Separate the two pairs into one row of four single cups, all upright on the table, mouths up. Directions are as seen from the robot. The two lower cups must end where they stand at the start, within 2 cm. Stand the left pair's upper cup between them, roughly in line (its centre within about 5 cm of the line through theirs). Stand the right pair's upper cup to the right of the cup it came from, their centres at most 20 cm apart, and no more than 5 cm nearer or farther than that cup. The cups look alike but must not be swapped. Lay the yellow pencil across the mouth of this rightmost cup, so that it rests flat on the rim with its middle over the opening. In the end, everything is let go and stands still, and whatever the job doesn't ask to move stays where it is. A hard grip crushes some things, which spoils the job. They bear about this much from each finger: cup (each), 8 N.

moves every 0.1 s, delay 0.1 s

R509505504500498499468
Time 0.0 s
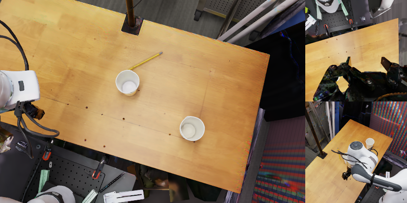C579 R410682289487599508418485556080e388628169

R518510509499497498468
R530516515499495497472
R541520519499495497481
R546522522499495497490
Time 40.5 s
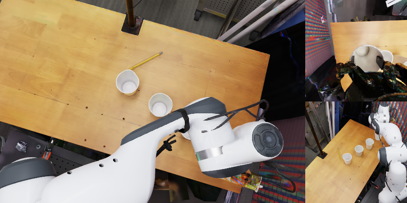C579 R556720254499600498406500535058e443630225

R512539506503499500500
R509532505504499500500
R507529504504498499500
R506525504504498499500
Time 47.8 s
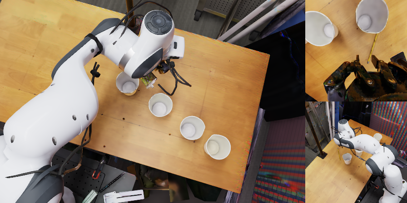C579 R502733334498600504438496578034e430632244

R491515527496509498500
R494517524496510498500
R495519523496510498500
R497516520497508498500
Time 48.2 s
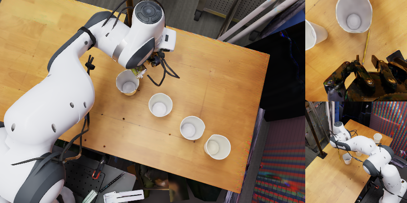C579 R497737342498600503443496582034e429635248

R500516517497508498500
R502516513498507498500
R503515511498507498500
R503515509498506498500
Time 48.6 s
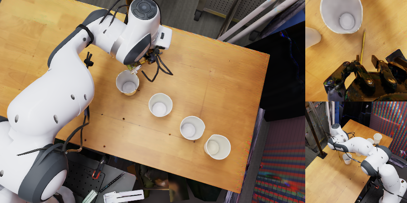C579 R495741345498600502448497585034e429637252

R503513509498506498500
R503510508498505498500
R504510507498504498500
R504510506498503498500
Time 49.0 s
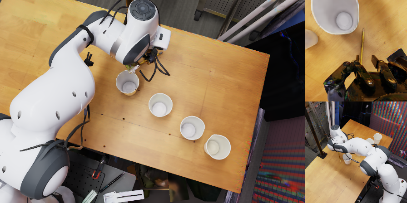C579 R494744346498600502450498587034e430638253

R505511506498503498500
R505510505498503499500
R504507505498503499500
R504505505499503499500
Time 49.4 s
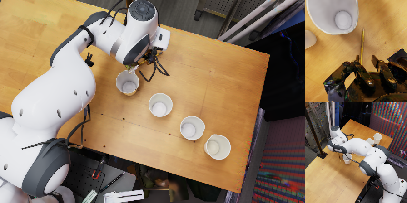C579 R494746347499600502451498587034e430639254

R504503506499503499500
R504503505499503499500
R504503505499503499500
R504503504
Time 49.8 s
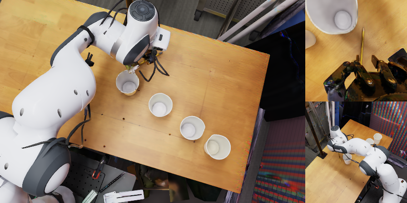C579 R494746347499600502452498587034e430640254

R503503503
R502502501
hold
R501499498
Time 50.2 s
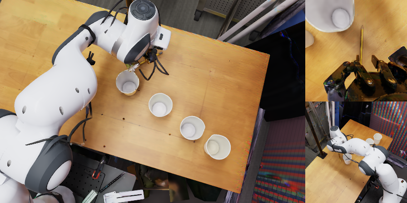C579 R495747348499600502453498588034e430641255

R500498498
R500498497
R499499497
R499499497
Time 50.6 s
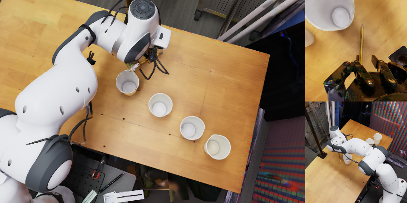C579 R496747349500600502453499588034e431641256

R498499497
R498499498
R498499498
R499499499
R499498499
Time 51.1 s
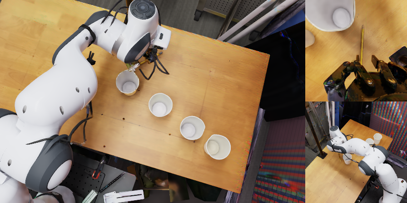C579 R496747348500600501453499588034e431641256

R499498499
R498508498
R497518497
R497527496
R497533496
R500530499
R501527501
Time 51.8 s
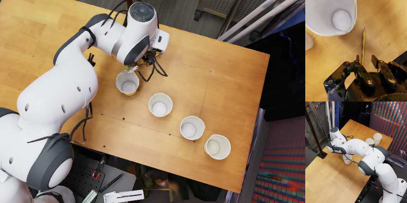C579 R494753346499600499453500588034e431642256

R502523502
R502521503
R502516503
R502515503
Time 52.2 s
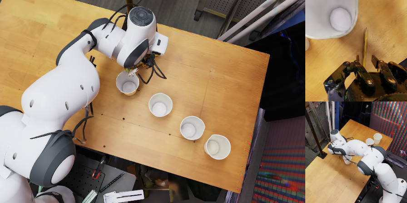C579 R493758346499600498453501588034e431643258

R503515503
R503516503
R503514503
R502514503
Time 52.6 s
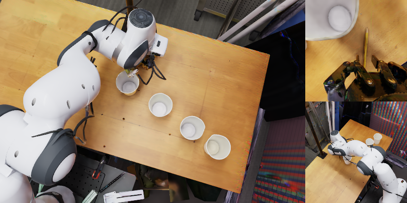C579 R494760346499600498453501588034e432644258

R502514504503500499500
R502512504503500499500
R502510504503500499500
R503508503503500499500
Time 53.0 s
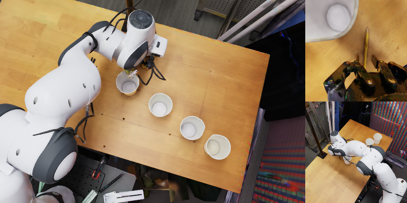C579 R493762346499600498452502588034e432645259

R503507503503500499500
R502506502
R501504501
R500502501
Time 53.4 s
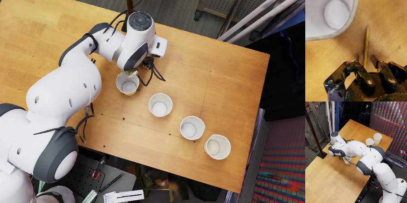C579 R494764347501600499452501588034e432645259

hold
hold
hold
hold
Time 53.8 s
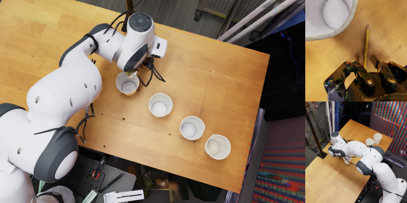C579 R494764347501600500453500588034e432645260

hold
R500500500500499501466
R500500499500499501466
R500499499500500500469
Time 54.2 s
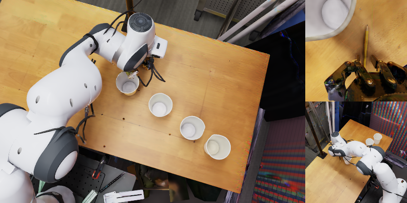C579 R494764347500600501453499588026e432645259

R501500498499500500479
R500500498499499500488
R500500497499499500493
R500500497499499500493
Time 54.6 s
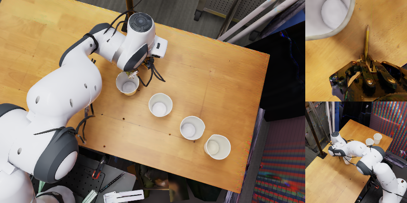C579 R494764347500600501453499588007e432645259

R500500497499500500493
R500500497
R500500497
R500500497
R500500497
R500500497
R500500497
R500500497
R500500497
R500500498
R500500498
R500500498
R500500498
R500500498
R500500498
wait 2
R500489499
R500478499
R501457501
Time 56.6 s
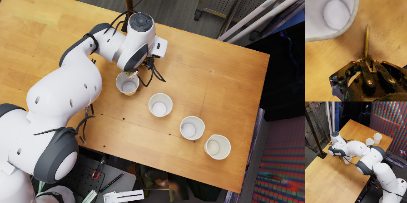C579 R494763346499600500453500588007e432645259

R501437504
R501422506
R501414507
R509421497
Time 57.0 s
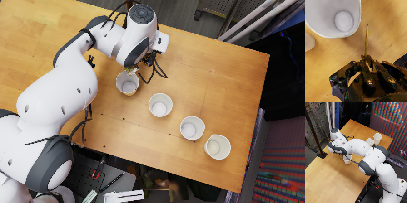C579 R494749345499600499452501588007e430640254

R517430486
R526455476
R530474471
R531489468
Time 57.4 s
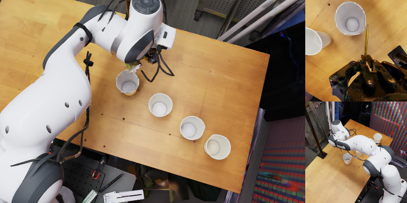C579 R498730339499600499454501589007e429634247

R521497478
R520497478502498499493
R521496478503498499493
R525494474503498498493
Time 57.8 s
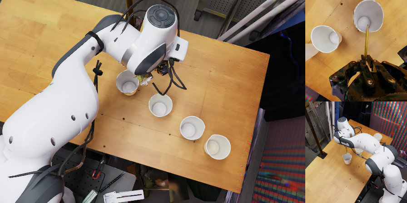C579 R506730329498600497454501589007e430632243

R521493481504498498493
R523493480504498498493
R524493479504498498493
R528494475505498497493
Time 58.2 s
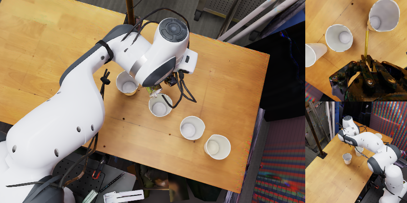C579 R512730319497600497454502589007e431631240

R523494483505498497493
R524494482505498497493
R525493481505498497493
R529494477505499497493
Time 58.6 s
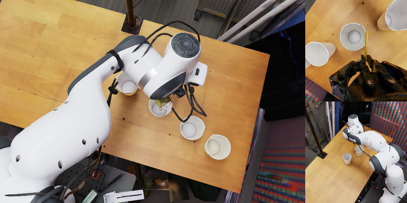C579 R518730309497600496454502589007e432630237

R525494484505499497493
R526494483505499497493
R527494482505498497493
R531494478505498496493
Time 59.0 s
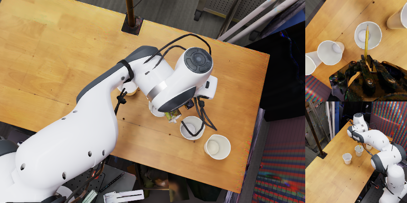C579 R525730299496600496454502589007e434629234

R525494486505499496493
R526494484505499496493
R528494483505499497493
R532494478505498497493
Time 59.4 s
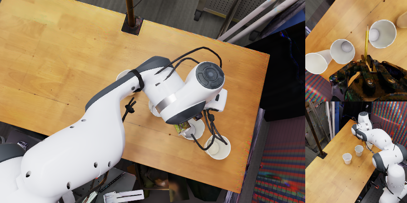C579 R531730290497600496454502589007e435629232

R527494486506499497493
R528495485506499497493
R529495485506499497493
R531495484505499497493
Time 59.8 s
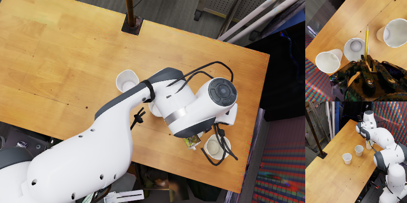C579 R537729280497600496453502588007e437629230

R535495481505499497493
R538496479505499497493
R534496486505499497493
R537497486505499497493
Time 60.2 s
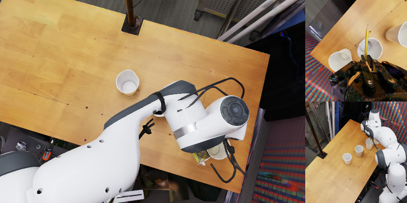C579 R543729269497600497453501588007e439629228

R538497487505499496493
R533497495504499496493
R534499495504499496493
R533501496504499497493
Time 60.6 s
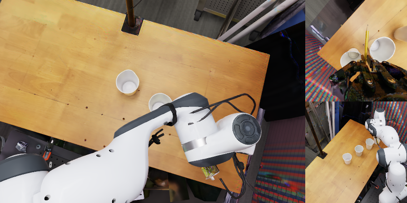C579 R548729260497600497454501589007e441629226

R531501499504499497493
R530504500503499497493
R527505502503499497493
R525506504503499497493
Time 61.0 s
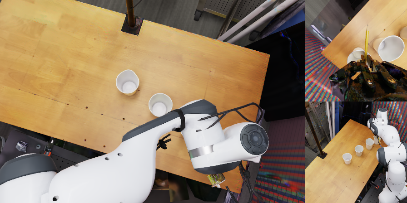C579 R552730255496600498454500589007e443631226

R523504507504499496493
R522504509504499496493
R521504511504499496493
R521505512504499495493
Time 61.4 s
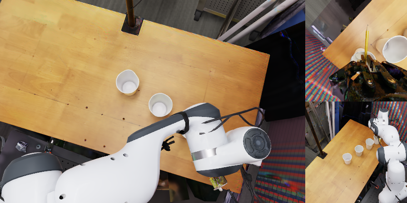C579 R553733253495600497453500589007e445632227

R521505512504499495493
R521505512504499495493
R520505512504499495493
R519503513504499495493
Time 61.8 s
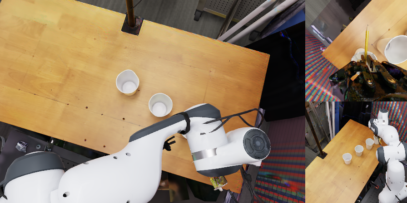C579 R554735253495600497453500588007e446632227

R519501513504499495493
R517500513504499495493
R517500513504499496493
R517500513504499496493
R517500513504499496493
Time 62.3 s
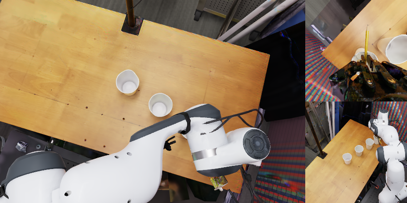C579 R555736253496600498453500588007e446633227

R515499510503500496493
R512499507502500497493
R507499504
R503499501
